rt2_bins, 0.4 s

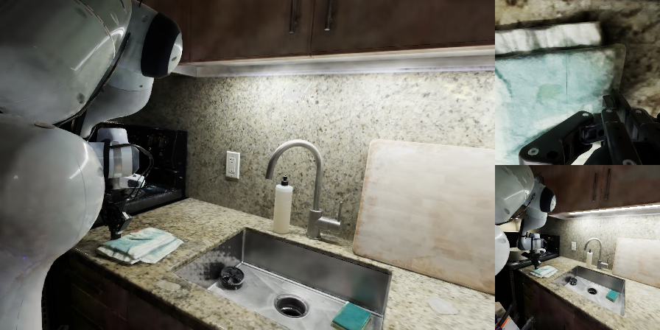R 452 445 22, 2 3 -100, -1 100 3, 9. Camera -65 -314 431, 86 49 -18, 50 -86 6

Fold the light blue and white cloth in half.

0 129 102 176 170 130 128 255
